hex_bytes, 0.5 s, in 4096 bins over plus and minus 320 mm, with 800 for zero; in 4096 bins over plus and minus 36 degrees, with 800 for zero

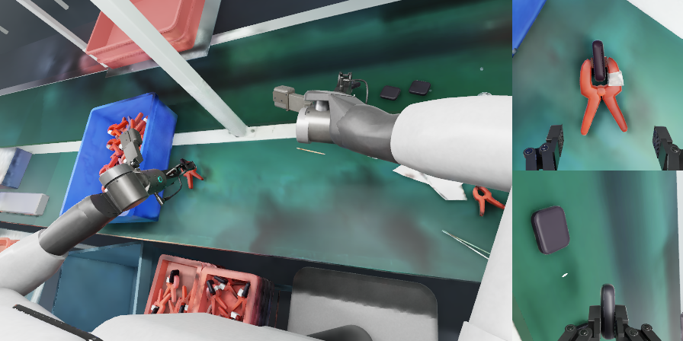R -71 628 466, 12 65 75, 28 -75 61, 11. L -540 632 333, -21 86 46, 91 0 41, 72. Camera 710, -40 83 39, 90 44 0

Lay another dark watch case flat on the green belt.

7D082A84077A7A6811FFF8007FF8047FD7EA7FB000
